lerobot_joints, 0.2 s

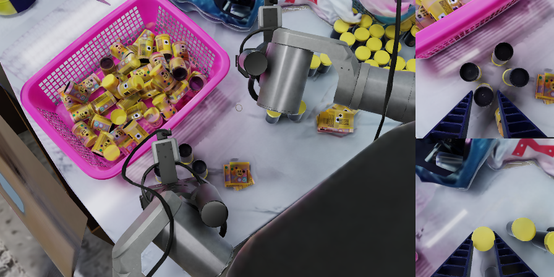R joints -29 -40 34 -89 -12 72 -13, 449 -340 34, 47 -34 -82, -58 -81 0, 30. L joints -41 21 -65 -100 12 75 35, 342 -34 39, 45 -21 -87, -43 -90 0, 40. Camera 143 43 899, 26 -20 -94, -61 -79 0
{"right_j1.pos": -28.6, "right_j2.pos": -39.9, "right_j3.pos": 34.3, "right_j4.pos": -88.5, "right_j5.pos": -11.6, "right_j6.pos": 72.1, "right_j7.pos": -13.3, "right_grip.pos": 29, "left_j1.pos": -40.6, "left_j2.pos": 21.3, "left_j3.pos": -64.9, "left_j4.pos": -100.1, "left_j5.pos": 12.3, "left_j6.pos": 75.1, "left_j7.pos": 35.0, "left_grip.pos": 39}

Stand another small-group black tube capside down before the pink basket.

{"right_j1.pos": -28.6, "right_j2.pos": -42.1, "right_j3.pos": 32.9, "right_j4.pos": -93.6, "right_j5.pos": -13.7, "right_j6.pos": 76.2, "right_j7.pos": -13.7, "right_grip.pos": 18, "left_j1.pos": -41.6, "left_j2.pos": 22.4, "left_j3.pos": -63.5, "left_j4.pos": -104.8, "left_j5.pos": 14.2, "left_j6.pos": 79.3, "left_j7.pos": 35.1, "left_grip.pos": 39}
